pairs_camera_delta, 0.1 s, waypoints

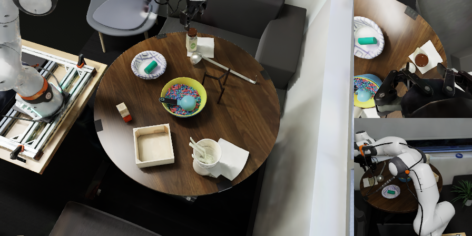R 66 -388 939, -1 44 90, 67 -67 33, 75. Camera 817, 1 -44 -90

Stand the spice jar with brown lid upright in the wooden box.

position x=-2 y=+6 z=+12 rotation rx=+0.0 ry=+0.1 rz=-0.1 grip=-1
